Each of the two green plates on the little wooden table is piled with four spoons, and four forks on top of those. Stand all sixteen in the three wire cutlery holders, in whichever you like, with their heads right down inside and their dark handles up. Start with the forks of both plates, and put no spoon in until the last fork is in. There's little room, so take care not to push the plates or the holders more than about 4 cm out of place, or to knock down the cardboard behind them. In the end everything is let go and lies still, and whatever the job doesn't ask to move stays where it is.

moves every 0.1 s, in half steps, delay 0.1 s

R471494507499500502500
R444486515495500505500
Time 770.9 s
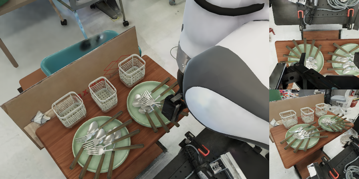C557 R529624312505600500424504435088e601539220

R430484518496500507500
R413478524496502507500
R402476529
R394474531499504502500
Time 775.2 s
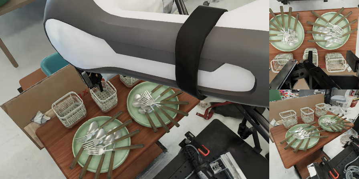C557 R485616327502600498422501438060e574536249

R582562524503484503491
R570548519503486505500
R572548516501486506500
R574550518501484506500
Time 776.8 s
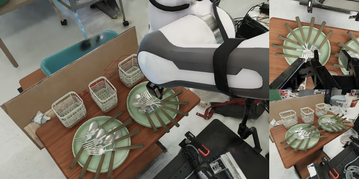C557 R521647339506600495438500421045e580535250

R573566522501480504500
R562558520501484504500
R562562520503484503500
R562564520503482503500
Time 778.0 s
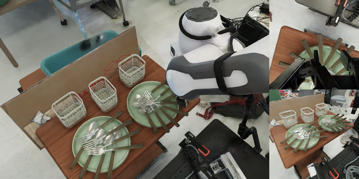C557 R542672346509599494453499412045e576538261

R515542505503492503500
R515536503503494503500
R515532503503494503500
R515528503503494503500
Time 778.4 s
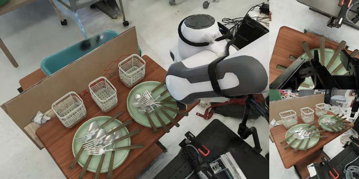C557 R543677347509599494455499411045e574539264

R515526503503496505500
R515520503503496505500
R515520503503496505500
R513520501503496505500
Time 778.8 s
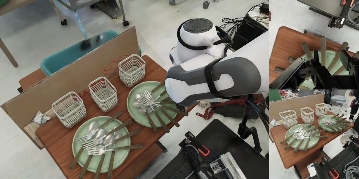C557 R543680347510599494455499410045e573540266

R513516501503496505500
R512512499503496505500
R512508499503496505500
R512506499503496505500
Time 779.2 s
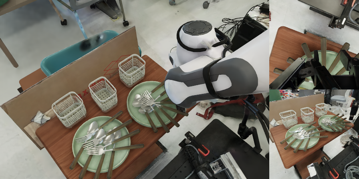C557 R543682347510599494456499410045e573540267

R512504499503496505500
R512504499503496505500
R512504497
R507500496
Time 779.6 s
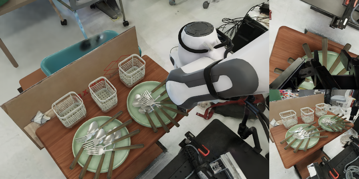C557 R544682347509599495457500410045e573540268

R501498498
R497494497
R497492497
R497494497
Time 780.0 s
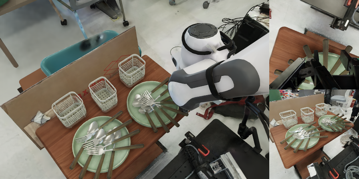C557 R545683347508600496458500409045e573540268

R498496499
R500498498
hold
hold
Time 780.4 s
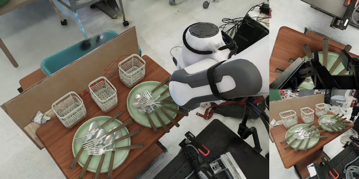C557 R545682347507600496457500410045e573540267

hold
R502528501500498500490
R503550503500498500490
R504562507500496500492
R504570509
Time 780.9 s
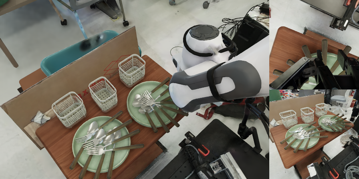C557 R545684346507600496458500409035e573540268

R505568511
R503560512
R501548512
R499540513
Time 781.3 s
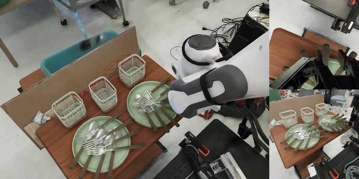C557 R546692346507600496459499409035e570542273

R499534515
R497532515
R497528515
R494528512
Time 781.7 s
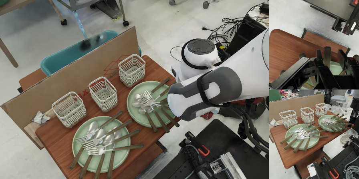C557 R546695346507600496459499409035e569544275

R494528508
R494526508
R492522508
R492518508
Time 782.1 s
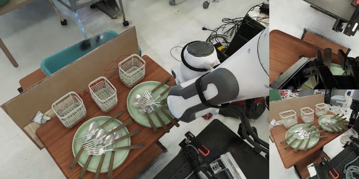C557 R546697346507600496459499409035e568544276

R492516508
R492514508
R492514508
R494514508
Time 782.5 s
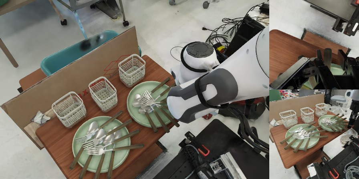C557 R546698346507600496459500409035e568545277

R496510509
R498506509
R499502506
R501498504
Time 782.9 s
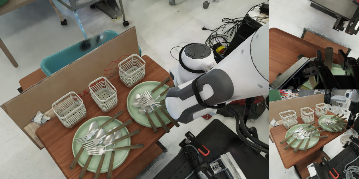C557 R545700347507600496459499409035e567546278

hold
hold
hold
R499498496
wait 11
R501498498500502498465
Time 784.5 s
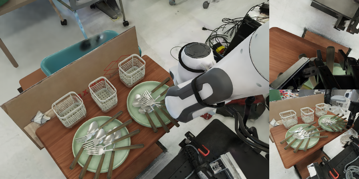C557 R545700347507600496459500409035e567546279

R501496498500502498465
R501496498500500498468
R501496498500498498478
R501496498500498500486
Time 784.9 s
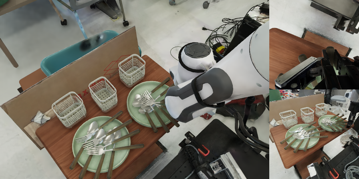C557 R545700347507600496458499409015e567546279

R500496500500498500486
R503476497500498500486
R505456497
R507420496500494498490
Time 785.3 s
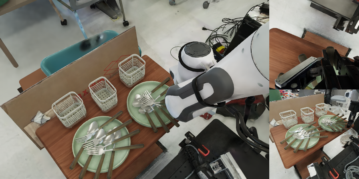C557 R545698347508600496459499409015e567545277

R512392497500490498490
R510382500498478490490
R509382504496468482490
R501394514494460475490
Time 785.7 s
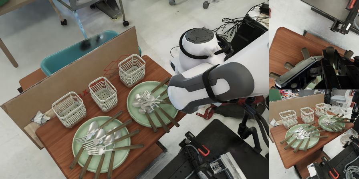C557 R546684346512599495464499407015e572541269

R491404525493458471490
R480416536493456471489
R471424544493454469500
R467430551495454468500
